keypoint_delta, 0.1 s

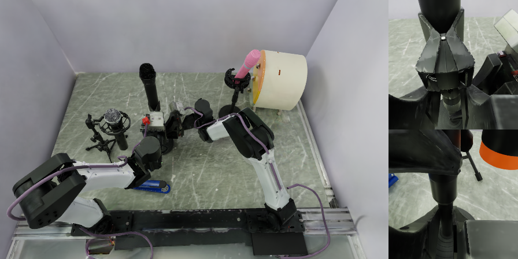R -119 772 448, -96 0 -29, -29 0 96, 16. L -122 688 451, -4 3 100, 100 3 4, 24. Camera 855, 2 85 52, 100 -2 0

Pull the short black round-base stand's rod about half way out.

R504526494496505515506509484 L502475502476482499523486500
